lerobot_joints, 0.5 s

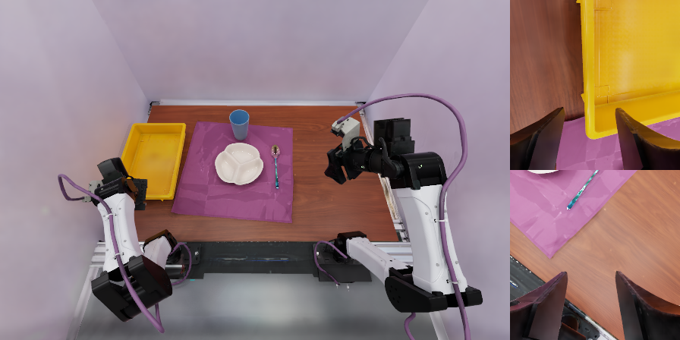R joints 7 58 80 -72 -23 -25, 208 -227 290, 53 45 -72, 64 -77 0, 50. L joints 29 53 42 -51 -12 -62, 187 416 118, 28 41 -87, 95 1 31, 50. Camera -110 11 853, 48 -1 -88, 0 -100 0
{"right_j1.pos": 6.6, "right_j2.pos": 57.8, "right_j3.pos": 79.7, "right_j4.pos": -72.1, "right_j5.pos": -22.7, "right_j6.pos": -25.4, "right_grip.pos": 57, "left_j1.pos": 29.1, "left_j2.pos": 53.1, "left_j3.pos": 41.7, "left_j4.pos": -50.9, "left_j5.pos": -12.3, "left_j6.pos": -61.8, "left_grip.pos": 57}

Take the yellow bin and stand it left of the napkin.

{"right_j1.pos": 6.6, "right_j2.pos": 57.8, "right_j3.pos": 79.7, "right_j4.pos": -72.1, "right_j5.pos": -22.7, "right_j6.pos": -25.4, "right_grip.pos": 57, "left_j1.pos": 28.8, "left_j2.pos": 53.6, "left_j3.pos": 42.2, "left_j4.pos": -51.2, "left_j5.pos": -13.2, "left_j6.pos": -62.0, "left_grip.pos": 58}
